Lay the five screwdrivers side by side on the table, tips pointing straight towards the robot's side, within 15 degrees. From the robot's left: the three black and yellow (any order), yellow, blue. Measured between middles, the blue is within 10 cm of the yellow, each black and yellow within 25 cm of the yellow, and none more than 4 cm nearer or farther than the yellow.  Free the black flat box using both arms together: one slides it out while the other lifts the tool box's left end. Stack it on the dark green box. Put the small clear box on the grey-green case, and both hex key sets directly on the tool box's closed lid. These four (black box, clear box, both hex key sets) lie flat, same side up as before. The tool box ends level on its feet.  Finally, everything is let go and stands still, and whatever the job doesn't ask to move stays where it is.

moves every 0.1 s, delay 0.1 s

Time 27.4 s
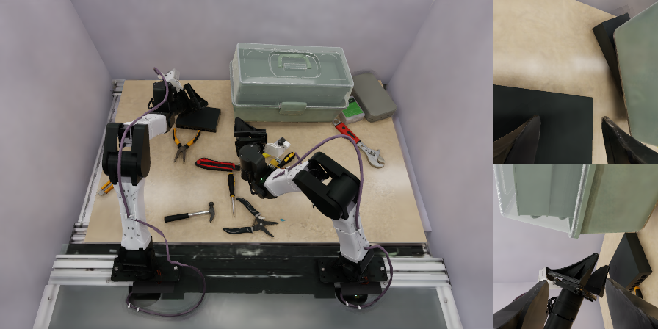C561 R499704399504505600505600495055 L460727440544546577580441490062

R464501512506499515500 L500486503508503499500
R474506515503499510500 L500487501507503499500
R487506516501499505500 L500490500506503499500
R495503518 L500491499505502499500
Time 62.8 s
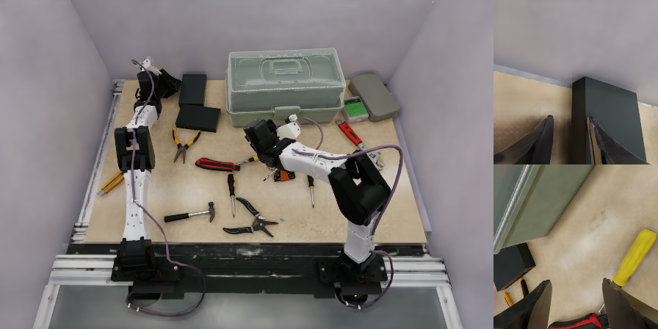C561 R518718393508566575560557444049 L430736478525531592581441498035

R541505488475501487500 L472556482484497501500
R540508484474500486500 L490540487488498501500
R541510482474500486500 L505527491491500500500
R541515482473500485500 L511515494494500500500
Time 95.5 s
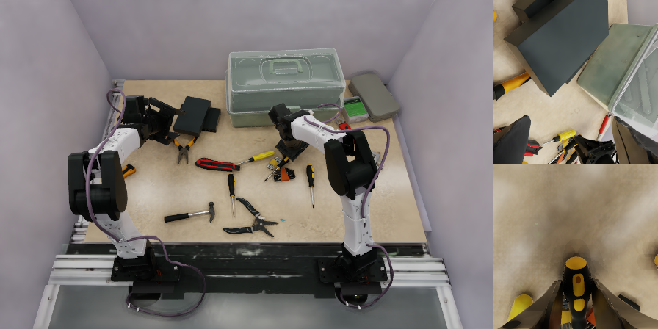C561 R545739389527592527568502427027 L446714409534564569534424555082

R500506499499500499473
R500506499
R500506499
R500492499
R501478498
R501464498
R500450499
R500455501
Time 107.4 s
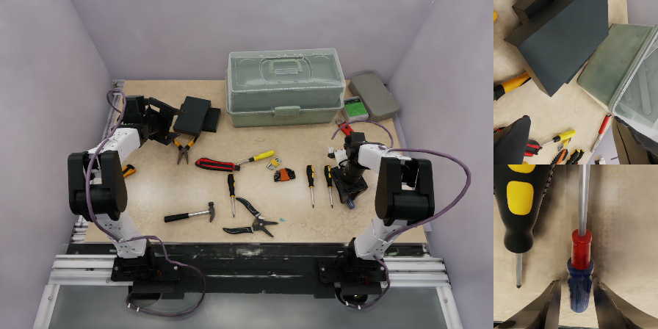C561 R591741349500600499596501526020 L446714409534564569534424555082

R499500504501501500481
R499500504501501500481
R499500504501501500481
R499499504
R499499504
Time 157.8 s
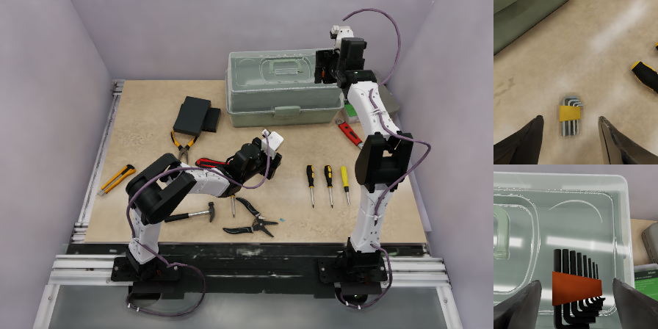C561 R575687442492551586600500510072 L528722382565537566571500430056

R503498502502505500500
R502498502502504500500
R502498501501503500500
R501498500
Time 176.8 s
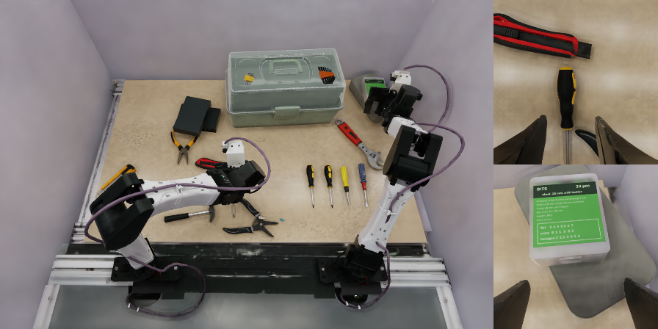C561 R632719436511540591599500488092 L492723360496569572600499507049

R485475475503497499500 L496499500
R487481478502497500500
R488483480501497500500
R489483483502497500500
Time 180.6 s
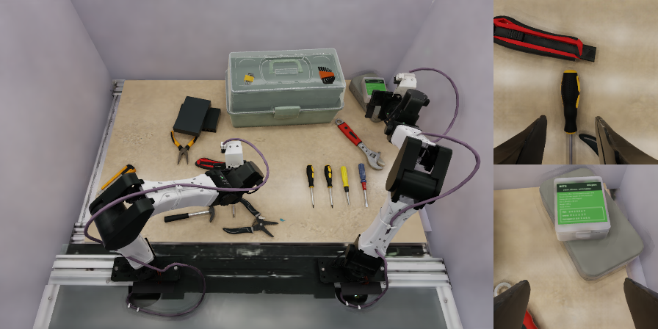C561 R627709424509538592600500490092 L490726362494569572600500508049

L502529518
L504530514
L504532511
L504527509
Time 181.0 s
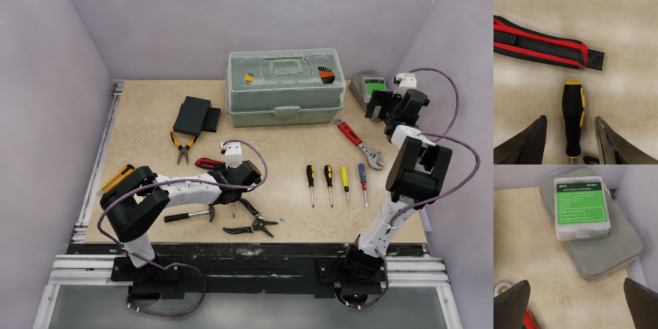C561 R627709424509538592600500490092 L490735365494570572600502507049

L505521509502500498500
L504513509502499498500
L503507508502499498500
L502504507
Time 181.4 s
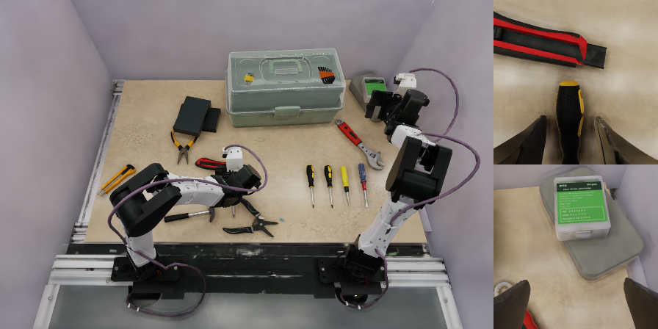C561 R627709424509538592600500490092 L491739365495569572600501506049

L500504506
L500503506501499500460
L499502505501499500460
L499501505501499500463
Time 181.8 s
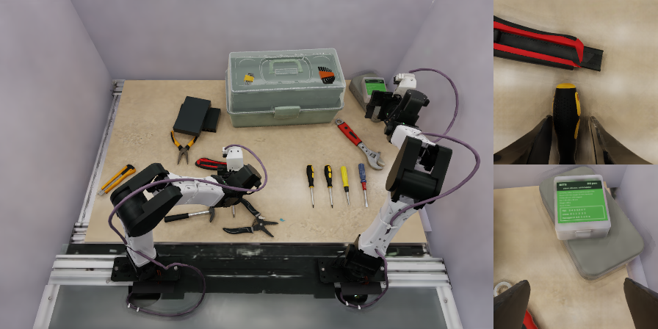C561 R627710424509538592600500490092 L491739366496569573600500507026

L499501504501499500475
L499501504501499500475
L499501504501499500475
L499500504
L499500504
L499486504
L499472503
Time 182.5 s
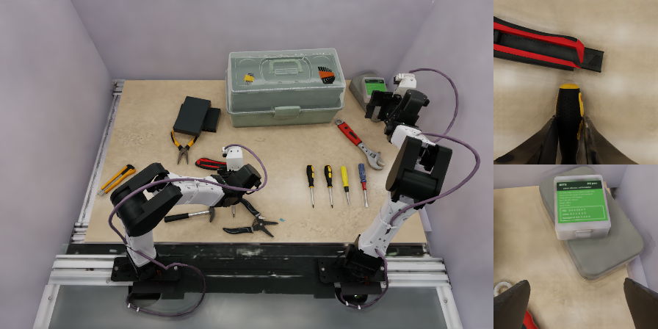C561 R627710424509538592600500490092 L491739366495569573600500507026

L500459502
L501445503
L505450506502500498490
L504463504
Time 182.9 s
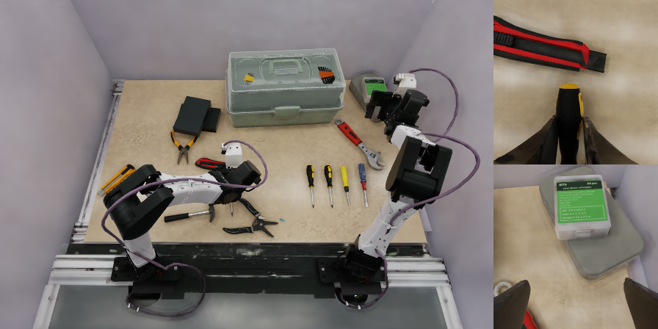C561 R627710424509538592600500490092 L491730366495569573600500507026

L500481501
L498490500
L501489501
L502488503
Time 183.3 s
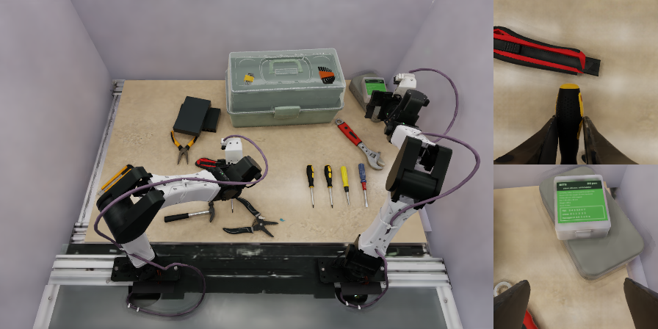C561 R627710424509538592600500490092 L490728366494569572600502507026

L503488503
L504488504502500497490
L503491503502500498490
L502494502
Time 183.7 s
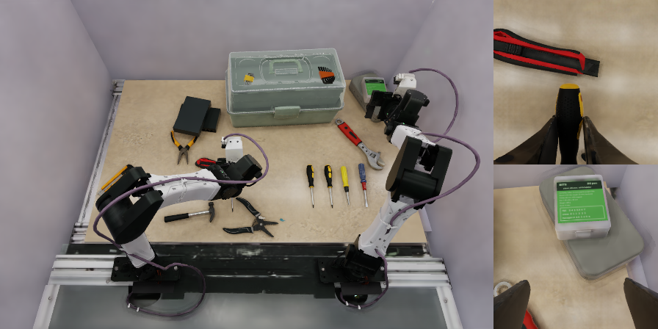C561 R627710424509538592600500490092 L490726366495569572600501507026

L501497501
hold
hold
hold
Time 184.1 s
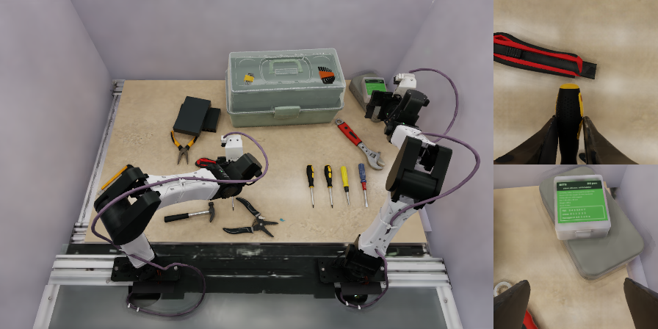C561 R627710424509538592600500490092 L491725367495568573600500507026

L515500502
L529500505500501500490
L543500508
L534507504
L531513499498501503490
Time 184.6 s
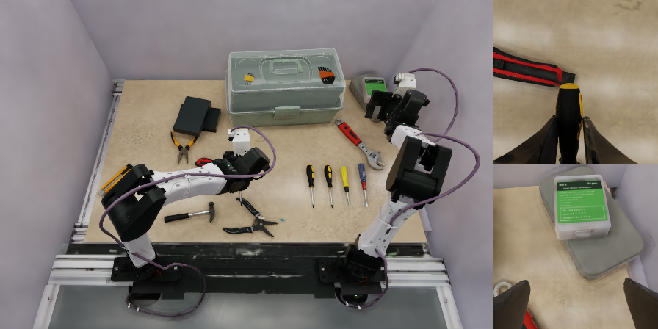C561 R627710424509538592600500490092 L501721371499567574600496505026

L530513499498501504490
L539510503499501503490
L531510502
L530512501499500503490
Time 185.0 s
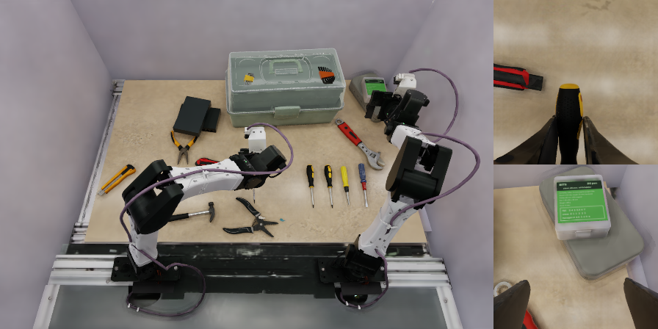C561 R627710424509538592600500490092 L513721372501568574600496502026

L530512501499499504490
L540510504499500503490
L530512501499500503490
L528515498499500504490
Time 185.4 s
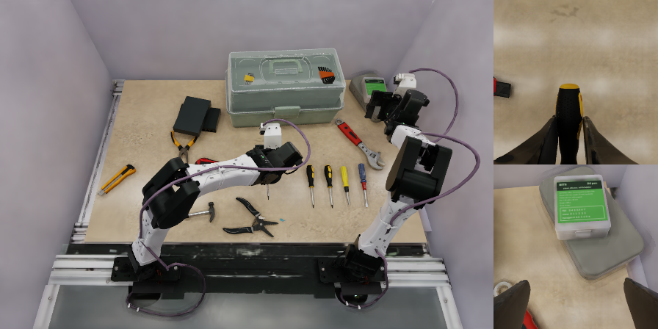C561 R627710424509538592600500490092 L524720375503568574600495501026

L529515499499500505490
L540513503499500504490
L530515499499500504490
L526525496498501505490
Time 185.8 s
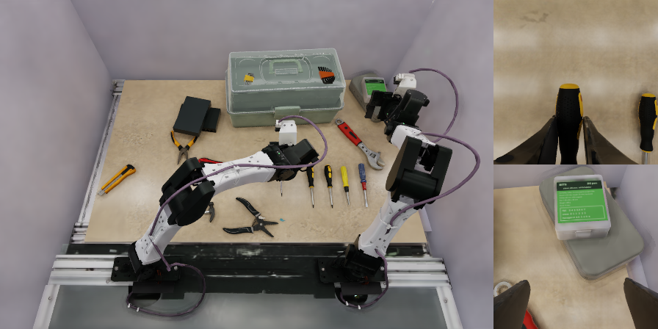C561 R627710424509538592600500490092 L536720377504567574600495499026

L521532496498501506490
L527534500499501505490
L523533499499500504490
L515535495499500504490
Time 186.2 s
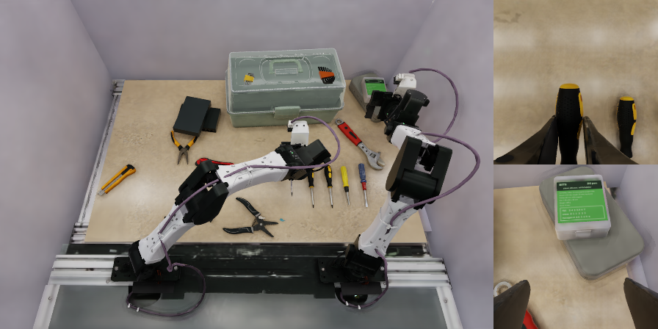C561 R627710424509538592600500490092 L543725378504568573600496498026

L508532494499500504490
L506529495
L507528496
L508526497
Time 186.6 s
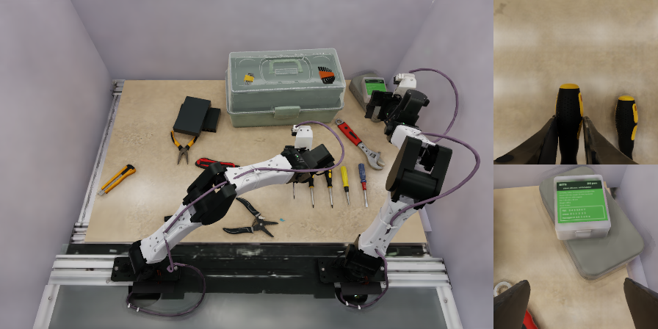C561 R627710424509538592600500490092 L544730378502569572600499497026

L508524497
L508523497
L508522497
L507523496
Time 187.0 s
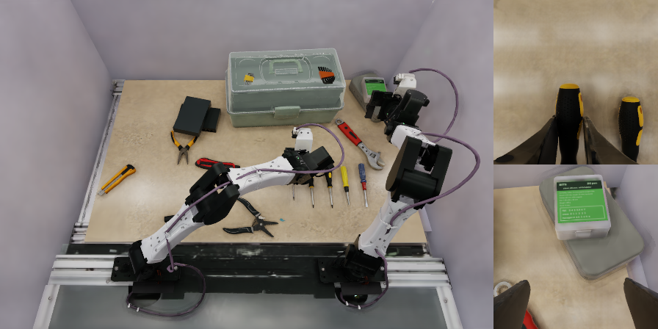C561 R627710424509538592600500490092 L544732378502569572600500497026

L505525496
L504524495
L503524494
L502524494500500502517
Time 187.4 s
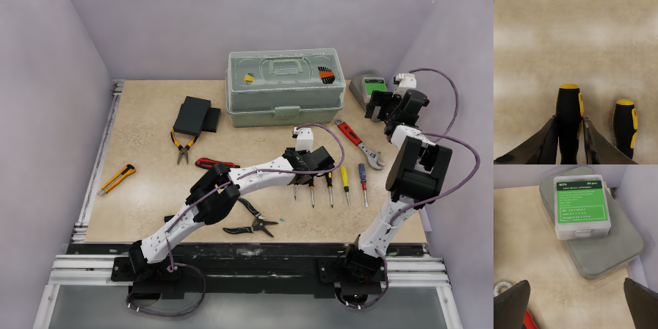C561 R627710424509538592600500490092 L546733378504569573600498497026

L501524493500500502517
L501524493500500503516
L500524492500500503500
L498524492499500504500
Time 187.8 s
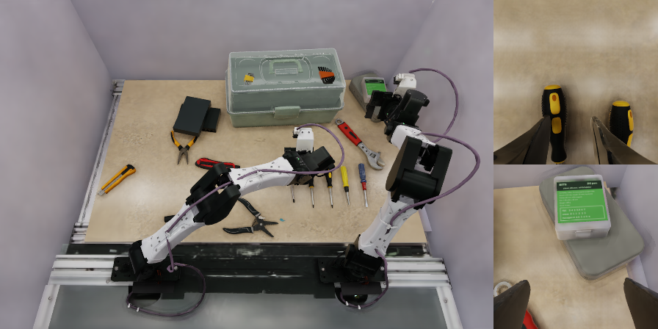C561 R627710424509538592600500490092 L547733378505567574600497497042

L496521493499500504500
L495520495497500503500
L495519495496500503500
L495519495495500503500
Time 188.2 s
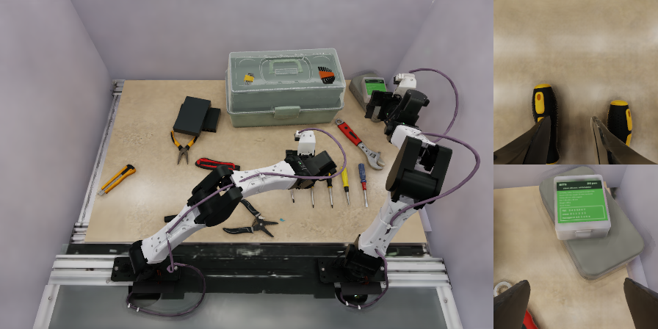C561 R627710424509538592600500490092 L547733378503564576600498498042

L496519494494501503500
L495519495494501503500
L496519494494501502500
L496519494494501502500
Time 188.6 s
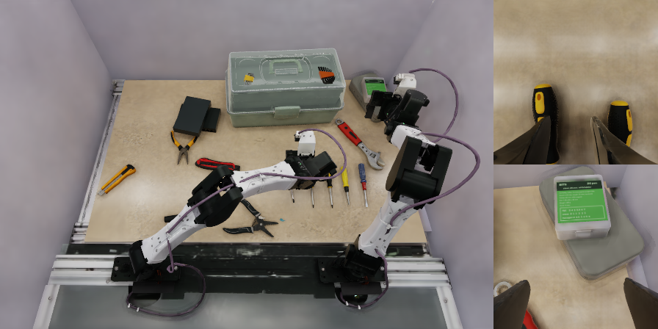C561 R627710424509538592600500490092 L547733378503564577600498498042

L496519494494501502500
L496519494494501503500
L499510497496501502500
L502501500498500501500
L502488501
L502474501499500500500
L497460500
L495446500
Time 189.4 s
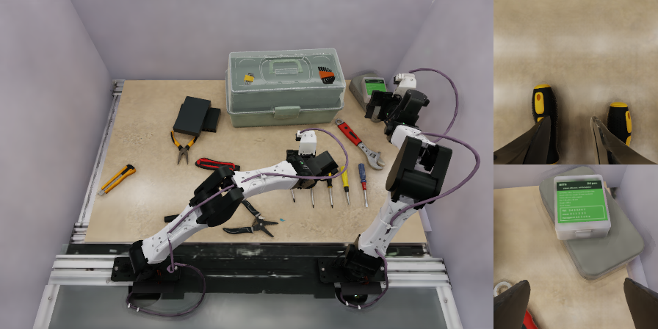C561 R627710424509538592600500490092 L547733378501565576600501499042

L485441501499504497500
L474438501499508496500
L468439500499510496500
L466436504501512493500
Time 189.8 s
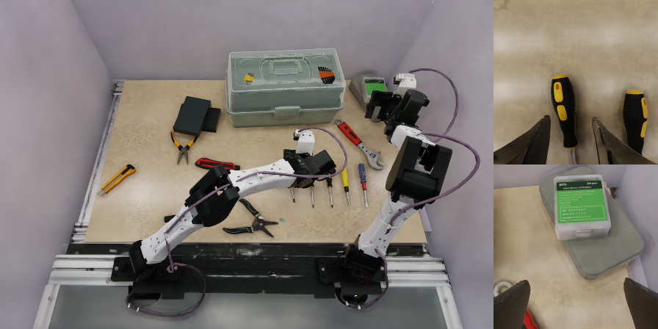C561 R627710424509538592600500490092 L539729374499569572600507494042

L469438511502513490500
L467449509502514492500
L467454507501515493500
L469455506502516492500
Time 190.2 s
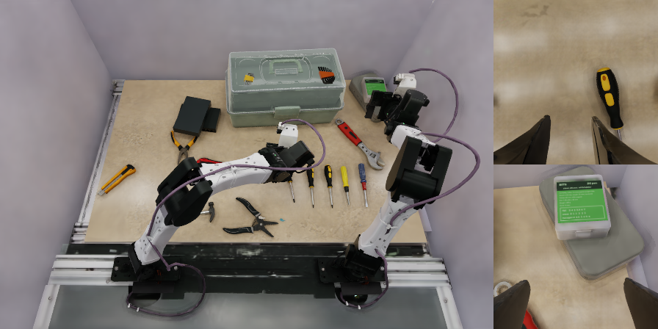C561 R627710424509538592600500490092 L525721375507571570599506485042

L470456505502516492500
L469454505502516492500
L470454506502516492500
L472457505503516493500
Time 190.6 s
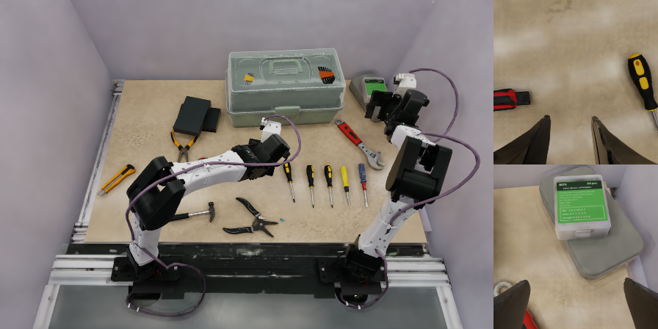C561 R627710424509538592600500490092 L513717375515574566596504474042

L482462504503513494500
L486465504503512494500
L490467503503511494500
L487471502503510494500
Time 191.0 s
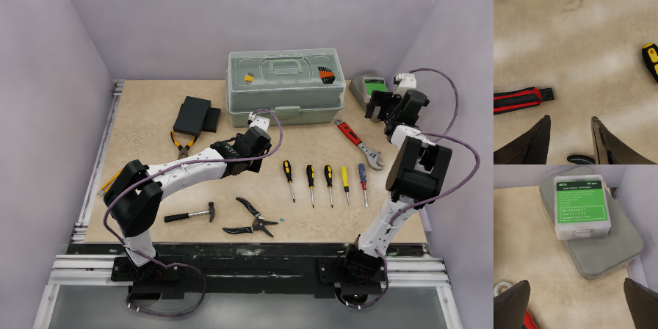C561 R627710424509538592600500490092 L506714375521575563594503465042

L487469503504509494500
L490467504505508494500
L494468505505508494500
L495469505505507494500
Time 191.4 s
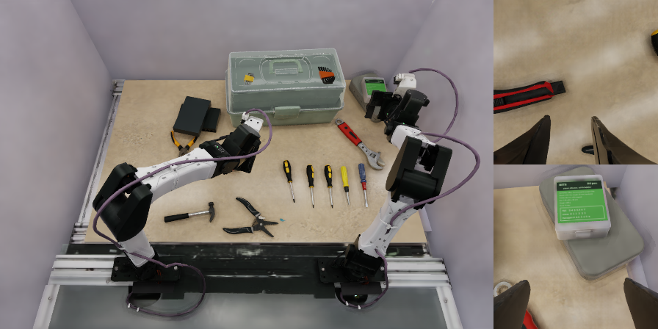C561 R627710424509538592600500490092 L501713374524576561592503461042

L494471504504506494500
L493471504504506494500
L494471504505505494500
L497472503505505494500
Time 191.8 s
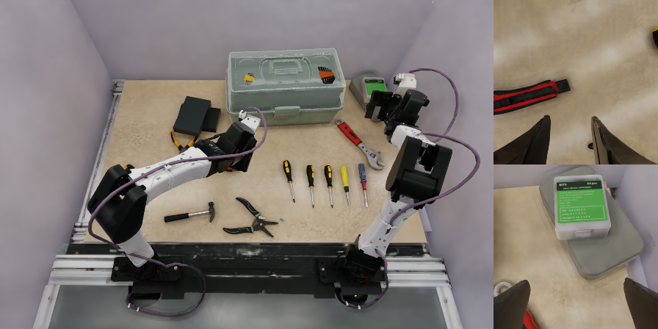C561 R627710424509538592600500490092 L498712375526576560591502458042

L499474503505504494500
L501474504505504494500
L501474505505503494500
L502474505505503494500
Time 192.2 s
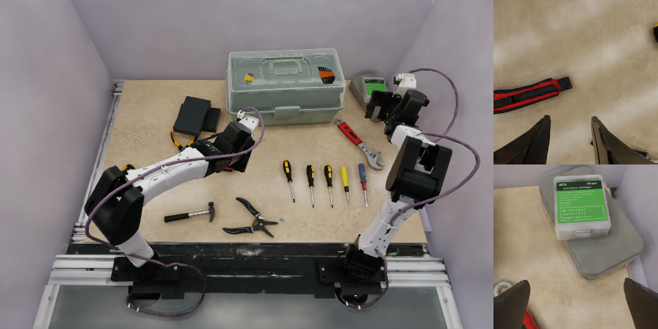C561 R627710424509538592600500490092 L498712374527576559590502457042

L502473505505502494500
L502475505505502494500
L502481504504501496500
L503489504503501498500
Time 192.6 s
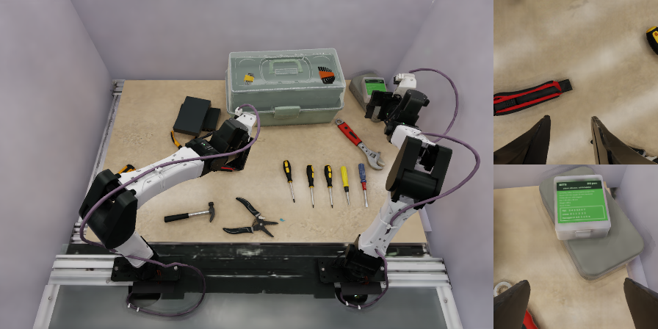C561 R627710424509538592600500490092 L497706375531573561590499455042

L503497503
L503499503
L503499502
L503499502
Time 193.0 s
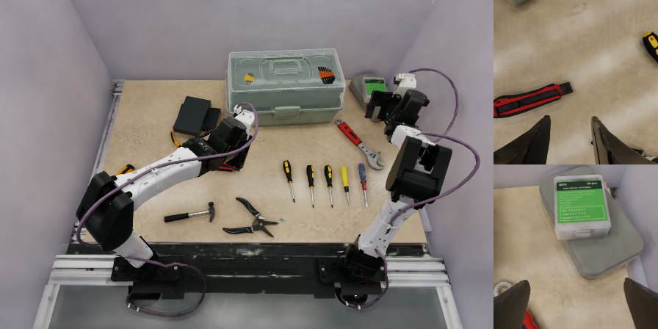C561 R627710424509538592600500490092 L498705375531572562589500455042

L503500502
L503500502
L502501501
L501503500
L501503499
